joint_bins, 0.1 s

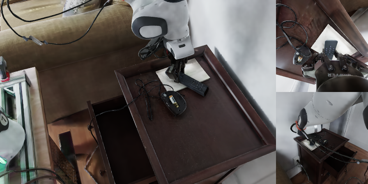R joints 62 72 -54 -100 67 139 29, 643 104 272, 13 -16 -98, 77 64 0, 44. Camera 303 -386 1026, 18 52 -83, 95 -32 0

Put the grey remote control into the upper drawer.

133 119 123 116 128 128 112 14
